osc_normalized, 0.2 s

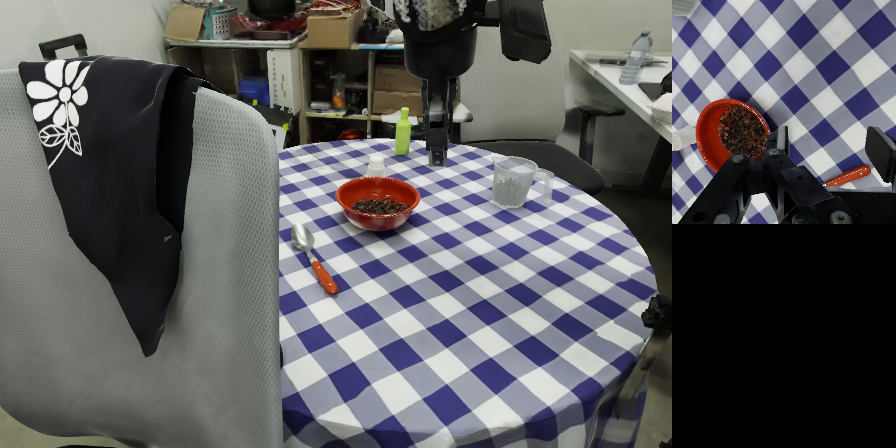R 508 -127 245, -2 -33 -94, -23 92 -32, 60. Camera 386 416 462, 38 -76 -53, -90 -44 -1

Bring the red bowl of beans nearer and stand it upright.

[0.095, -0.061, -0.124, -0.029, -0.023, 0.013, -0.36]
